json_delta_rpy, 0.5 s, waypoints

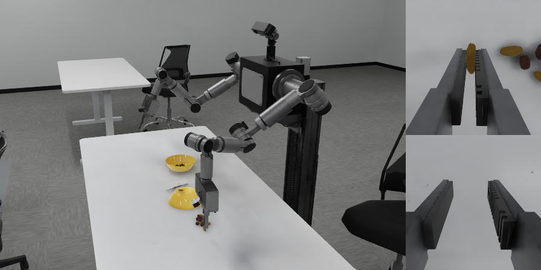R 547 -388 153, 42 0 -91, -1 -100 0, 24. L 491 470 50, 1 0 -100, -9 -100 0, 6. Camera 940 1680 869, -32 -88 -34, -94 34 0

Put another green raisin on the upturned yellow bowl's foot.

{"right": {"position": {"x": 0.1, "y": 0.0, "z": 0.0}}, "left": {"position": {"x": 5.6, "y": -102.6, "z": 9.6}, "rotation": {"roll": 0.7, "pitch": 1.3, "yaw": -25.9}, "grip": 0.05}}
